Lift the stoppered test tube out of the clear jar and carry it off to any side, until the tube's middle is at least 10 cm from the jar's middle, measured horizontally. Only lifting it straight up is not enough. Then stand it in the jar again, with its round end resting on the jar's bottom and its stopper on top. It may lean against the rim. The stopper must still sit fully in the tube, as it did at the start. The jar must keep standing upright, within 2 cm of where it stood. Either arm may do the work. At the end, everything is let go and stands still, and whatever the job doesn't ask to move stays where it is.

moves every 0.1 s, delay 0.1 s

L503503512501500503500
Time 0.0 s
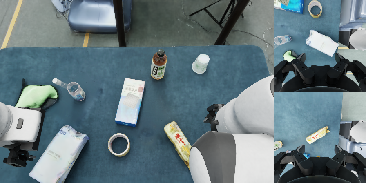C568 R550645272498600499498499400085e550559154 L425645270498600497499497400085e427559154

L506507524502499506500
L508511534502499509500
L508511536501499509500
L506507533502499509500
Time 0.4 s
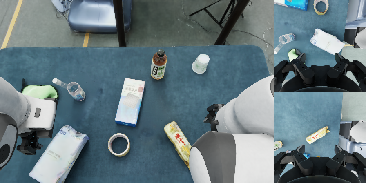C568 R550645272498600499498499400085e550559154 L427648280489599499500499400085e428556163

L506507532502499509500
L506509532502499509500
L506509533502499508500
L507509535502499508500
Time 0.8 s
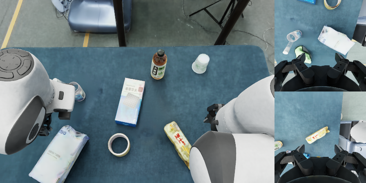C568 R550645272498600499498499400085e550559154 L430652293477597502501502400085e430552178

L507508534503499509500
L507509533502499509500
L506510533502499509500
L504510534502499509500
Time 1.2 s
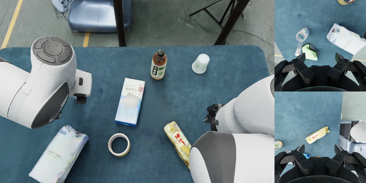C568 R550645272498600499498499400085e550559154 L433656306465594505502506400085e431552195

L505511533502499509500
L504513532502498509500
L502513530502499508500
L501512526502499507500
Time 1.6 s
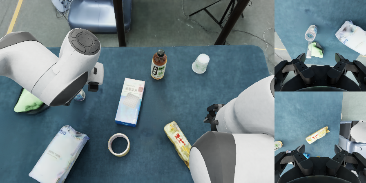C568 R550645272498600499498499400085e550559154 L434661320454588507502509400085e430555210

L501509519502499506500
L498508513501499505500
L496508509501500504500
L494509507501500503500
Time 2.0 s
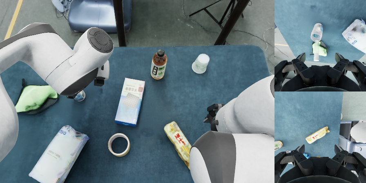C568 R550645272498600499498499400085e550559154 L434665327447584508502511401085e430558220

L496507506
L498506506501499502500
L498506506
L498507505500500503500
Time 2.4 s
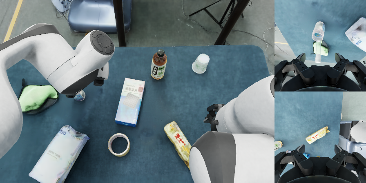C568 R550645272498600499498499400085e550559154 L432668329445583509502512401085e430560223

L498506505
L498503504
L499501503
hold
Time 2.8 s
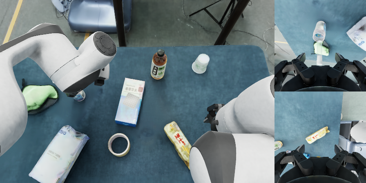C568 R550645272498600499498499400085e550559154 L431670330443582509502512401085e430561226

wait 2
L492511502500500501493
L485519504500500501493
L487518504
L491513503501500499483
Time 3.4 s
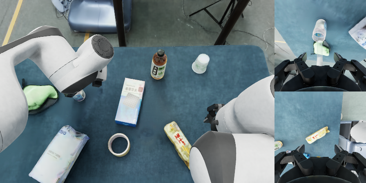C568 R550645272498600499498499400085e550559154 L427675331442581508502511401078e430562228

L493508502501500500483
L492512501500500500486
L492512502
L495507502
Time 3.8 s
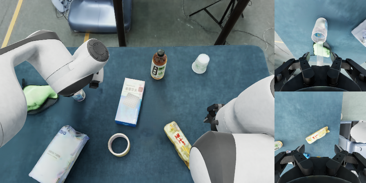C568 R550645272498600499498499400085e550559154 L424679331442581508502512401061e429564230

L496504501500500500485
L497505501500500500485
L496507501500500500488
L495507501
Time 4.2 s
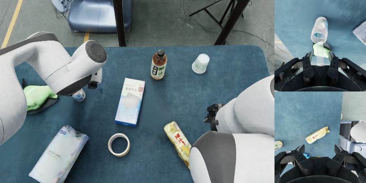C568 R550645272498600499498499400085e550559154 L423681332442581508502511401046e428564231

L497504501
L498502501501500500460
L499502501501500500460
L499502500500500500460
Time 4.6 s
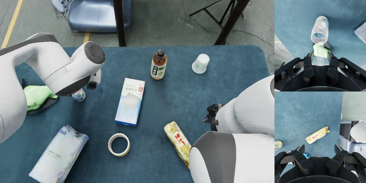C568 R550645272498600499498499400085e550559154 L421683332442581509502512401036e428565232

L500501500500500499468
L500500500500500500478
L500500500500500500481
L500500499500500500481
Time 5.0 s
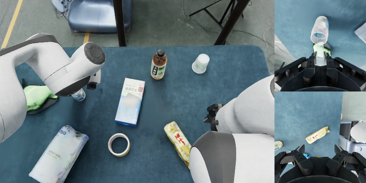C568 R550645272498600499498499400085e550559154 L421683332442581509502512401019e428565232

L500500500500500500481
L498490499
L497479498
L494461497
L493452495
L493450495
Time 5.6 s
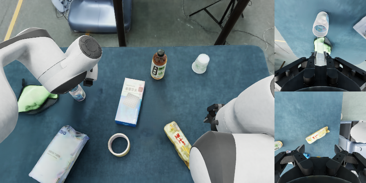C568 R550645272498600499498499400085e550559154 L420672332442581509502512401019e428562226

L493452495
L498457491
L503459488
L512472478
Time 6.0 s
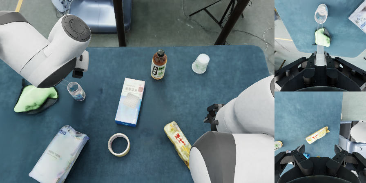C568 R550645272498600499498499400085e550559154 L418652329442581509502512401019e429556215

L516483472
L516492469
L516492470
L515494471
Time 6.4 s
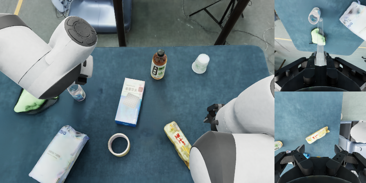C568 R550645272498600499498499400085e550559154 L424645319442581509502512401019e431553204

L515497473
L510498481
L507498486
L507499487
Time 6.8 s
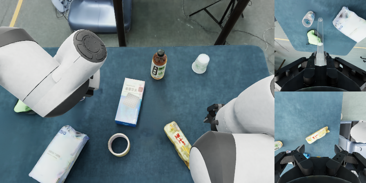C568 R550645272498600499498499400085e550559154 L429643310442581509502512401019e432552195

L508500487
L506499489
L504499492
L503500493
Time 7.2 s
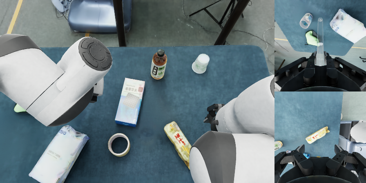C568 R550645272498600499498499400085e550559154 L432643305442581509502512401019e432552192

L504499492
L504499492
L504499492
L503500496
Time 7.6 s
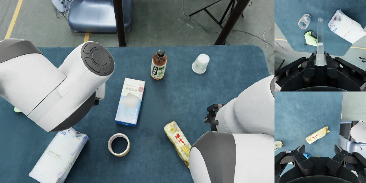C568 R550645272498600499498499400085e550559154 L434643302442581509502512401019e433552190

L501500498
hold
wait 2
L493499513
L487499527499500501490
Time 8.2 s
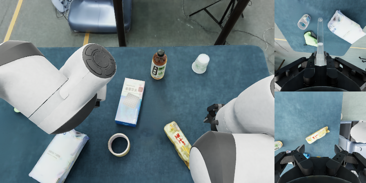C568 R550645272498600499498499400085e550559154 L434643302442581509502512401019e433552191

L483501537499500502490
L485504536499500502490
L487503532499500503490
L491500521
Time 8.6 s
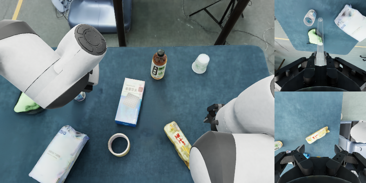C568 R550645272498600499498499400085e550559154 L427644315441580508502511401019e431553201

L491505522
L489507526500501502490
L487509529
L489518526
